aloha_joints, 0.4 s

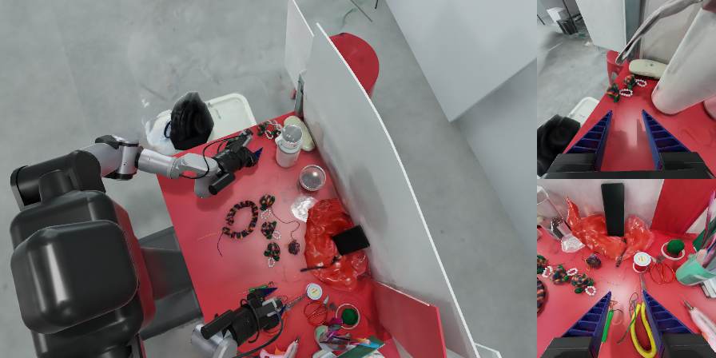R joints 7 -52 29 -128 3 47 -39, 355 -246 105, 76 10 -64, 14 -99 0, 58. L joints -17 28 -32 -96 -25 68 13, 472 289 73, 73 37 -57, 45 -89 0, 56. Camera 366 -113 1284, 8 21 -97, 93 -36 0
[-0.290, 0.482, -0.555, -1.671, -0.438, 1.179, 0.233, 0.54, 0.126, -0.902, 0.498, -2.239, 0.051, 0.824, -0.676, 0.56]

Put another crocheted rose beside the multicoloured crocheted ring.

[-0.294, 0.521, -0.515, -1.626, -0.410, 1.121, 0.219, 0.54, 0.126, -0.902, 0.498, -2.239, 0.051, 0.824, -0.676, 0.56]
